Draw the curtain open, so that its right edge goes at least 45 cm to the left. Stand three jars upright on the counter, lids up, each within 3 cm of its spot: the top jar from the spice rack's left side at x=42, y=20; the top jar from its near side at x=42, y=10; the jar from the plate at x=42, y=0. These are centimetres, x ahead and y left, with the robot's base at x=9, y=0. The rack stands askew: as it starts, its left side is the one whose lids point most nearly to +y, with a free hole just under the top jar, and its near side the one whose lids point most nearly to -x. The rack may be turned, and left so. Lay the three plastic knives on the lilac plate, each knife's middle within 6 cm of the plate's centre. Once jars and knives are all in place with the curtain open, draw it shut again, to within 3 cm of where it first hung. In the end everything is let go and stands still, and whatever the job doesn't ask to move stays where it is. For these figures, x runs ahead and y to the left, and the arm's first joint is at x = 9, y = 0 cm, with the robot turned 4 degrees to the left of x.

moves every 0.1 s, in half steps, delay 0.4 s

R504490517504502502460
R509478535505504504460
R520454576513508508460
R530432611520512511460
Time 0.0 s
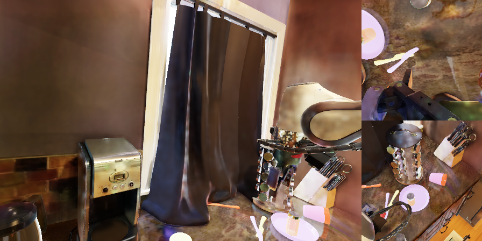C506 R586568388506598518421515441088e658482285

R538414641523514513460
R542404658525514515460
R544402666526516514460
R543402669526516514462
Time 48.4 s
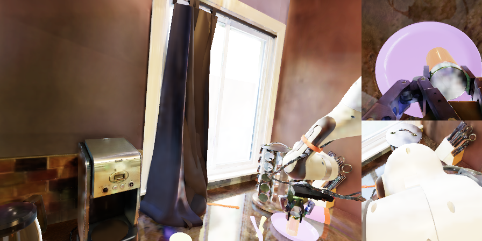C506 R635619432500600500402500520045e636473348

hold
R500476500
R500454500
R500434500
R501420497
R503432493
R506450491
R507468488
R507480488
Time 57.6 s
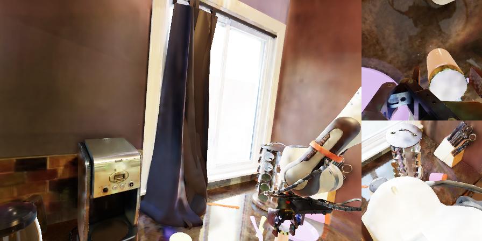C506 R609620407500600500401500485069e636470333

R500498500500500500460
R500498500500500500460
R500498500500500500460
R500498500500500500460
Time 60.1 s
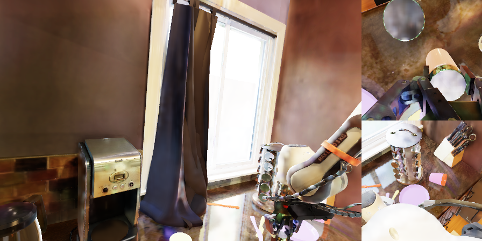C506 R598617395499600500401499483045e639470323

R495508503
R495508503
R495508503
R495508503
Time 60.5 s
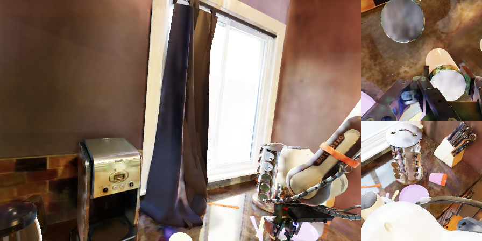C506 R598618395499600500401499484045e638470325

R495504503
R496502505
R498498504
R499498503
hold
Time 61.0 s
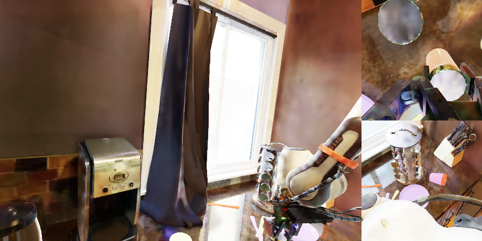C506 R597619395499600500401499485045e637470326

hold
hold
R502498499499500498524
R502498499499500498524
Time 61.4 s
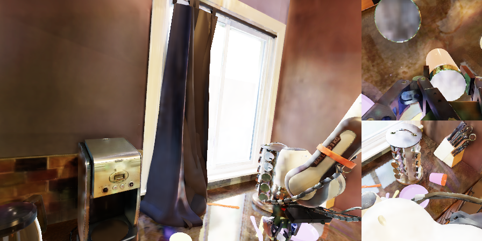C506 R597619395499600500401499486045e637470327

R502498499499500498524
R503500498499500498517
R505500497499500498508
R505500497
R505500497
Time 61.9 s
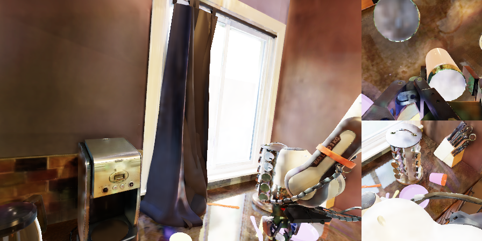C506 R597619395499600500401499486061e637470327

R504500499
hold
hold
hold
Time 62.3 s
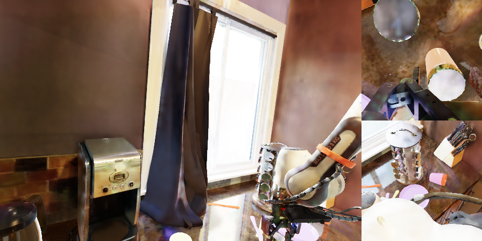C506 R597619395499600500401499486069e637470327

hold
R501480502
R501462502
R503436508
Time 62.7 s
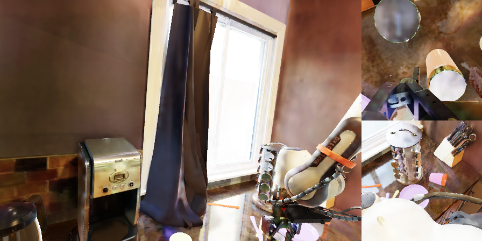C506 R597619395500600500401500486069e637470326

R502416513
R504422538506506501500
R505436560507510503500
R508466601506516501465
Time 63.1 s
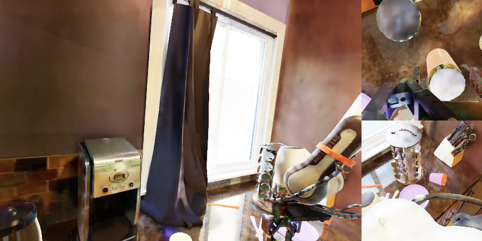C506 R597617395501600498401501486069e638470324

R510490631504522499465
R512514659503526498469
R512532676503528498478
R507556684503528498488
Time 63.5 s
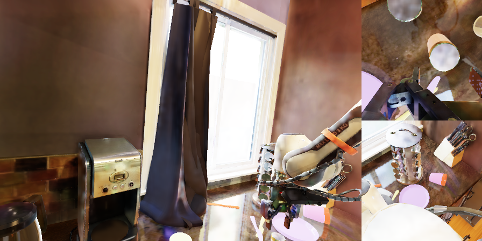C506 R597606403500600502401500490066e641470321

R503572689503528498500
R500588674503526498500
R498594659504524499500
R494584623504520499500
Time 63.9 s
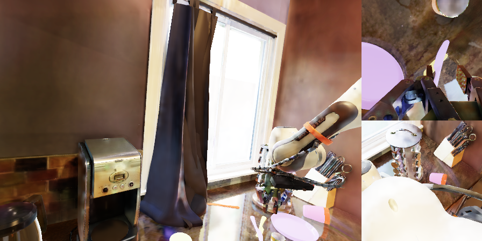C506 R600604425501600505400500504034e635471333

R493570592504516502500
R489546558505510504500
R488526535503506505500
R489514520503504505500
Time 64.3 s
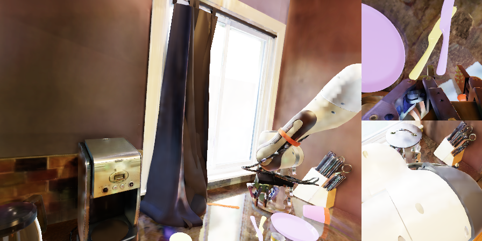C506 R602614447504600506401503516034e627476353

R491510511503504505500
R493510507503502505500
R493510505
R493510505
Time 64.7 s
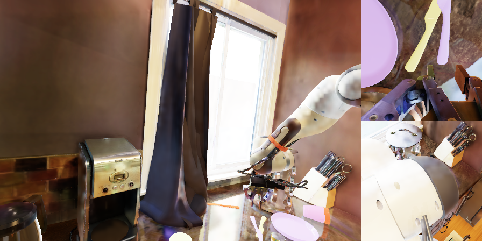C506 R601619453505600506402503519034e624480361

R497510502
R497508499
hold
hold
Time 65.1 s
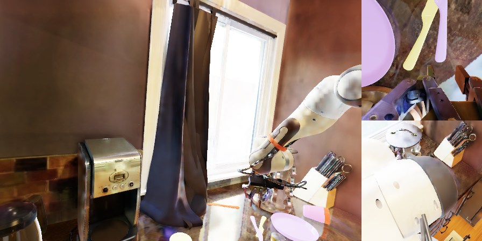C506 R601619454503600507402502522034e623481362

hold
hold
R501498497
R501498497
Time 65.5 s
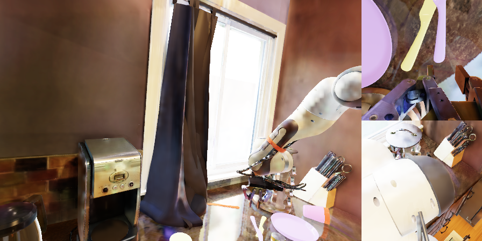C506 R600620455503600508402501521034e623481362

hold
hold
hold
R502496499
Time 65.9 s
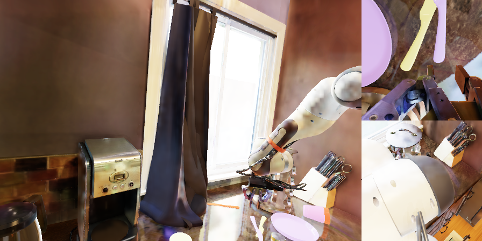C506 R600620454503600508402501520034e622481363

R500516500
R498534501
R498552501
R497560502
R496560505
R497552507
R496538508
R495530511
R495526511
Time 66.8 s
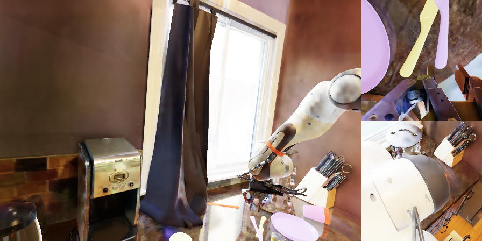C506 R601627454502600508402501520034e621483365

R493526512
R493524512
R493522512
R493518512
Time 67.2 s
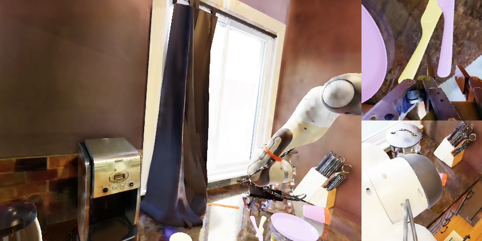C506 R601631453503600508402501520034e620485368

R492516513
R492514513
R492514513
R491516511
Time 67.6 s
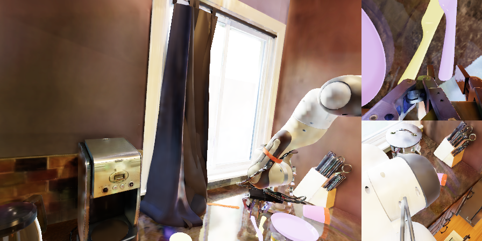C506 R601633453503600508402501520034e619486369

R491516511
R491514511
R491512511
R492512513
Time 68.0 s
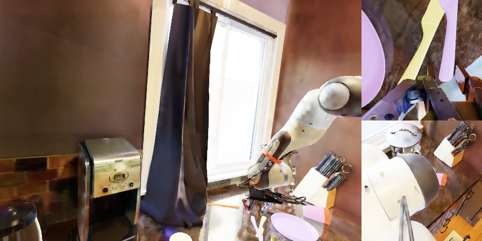C506 R601634453503600508402501521034e619487370

R492510513
R492510510
R495508506
R500500500
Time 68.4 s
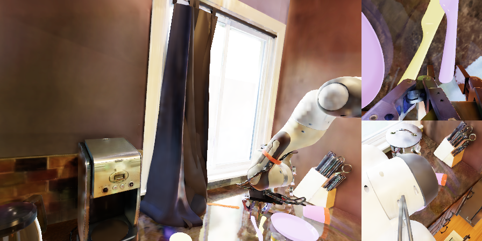C506 R601634453503600508402501520034e619487370

R500500500
hold
hold
hold
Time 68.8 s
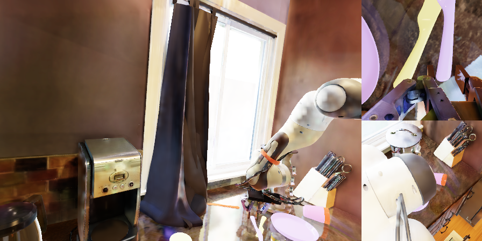C506 R600635455503600508402501520034e618488371

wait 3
R501498497
hold
hold
R501498497500500500466
R501498497500500500466
R501498497500500500469
R504498495500500500479
R504498495500500500481
R504498495500500500481
R504498495500500500481
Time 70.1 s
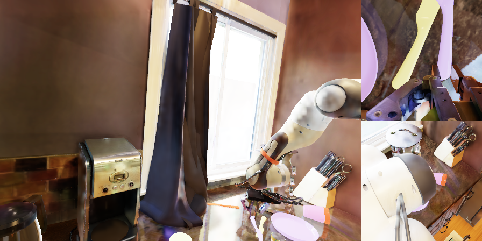C506 R600635455502600508402501520019e618488371

R504498495
R504498495
R504498495
R504498495
R502484496
R503472498
R500446500
R499422503
R499422503
R498430501
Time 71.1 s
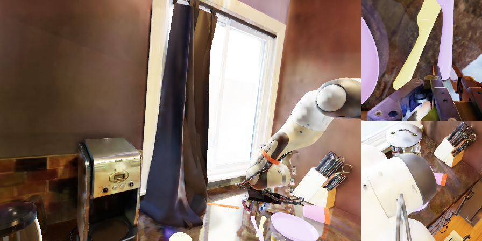C506 R600634454502600508402501520019e619487370

R497454499
R497474499
R498488501
R499494503
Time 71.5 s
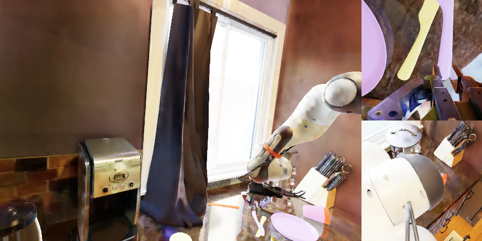C506 R601625455502600508402500521019e621484366

R499494503
R498494504
R499494506
R501494504
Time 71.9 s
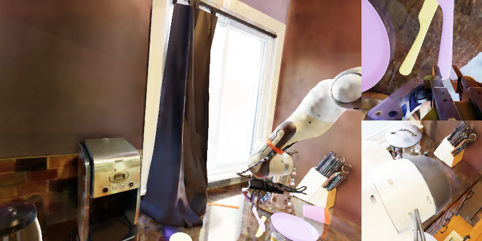C506 R600623454501600508402500521019e622482363

R501496504
hold
hold
hold
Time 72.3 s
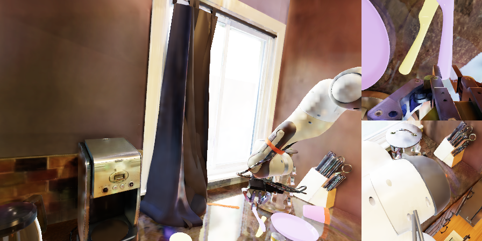C506 R600622454502600508402500519019e621482363

hold
R513486498500510500490
R528470498503520501490
R560436493506538501490
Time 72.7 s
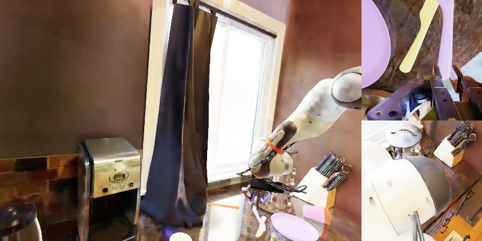C506 R600622454502600509402501520019e622481363

R585410483508554502490
R610400459511568505490
R620398435512576507490
R623424404513580508490
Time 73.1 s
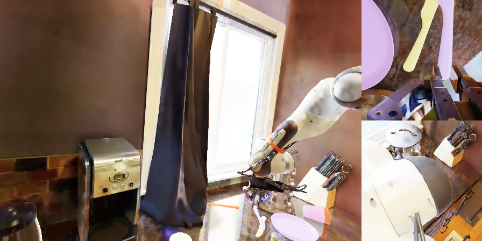C506 R604619455504599509404501529019e624480360

R620446381513580508490
R616478389513578508490
R613500406514576510490
R613526452516576509490
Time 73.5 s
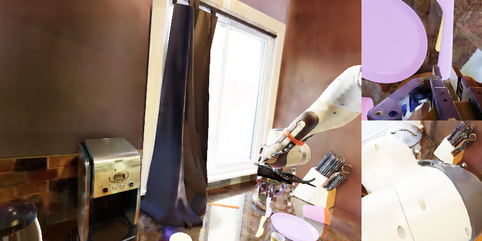C506 R623605451508599513422498562019e632474348

R613548495517576508490
R611572538516574506490
R611590567515574504490
R589604570511556502490
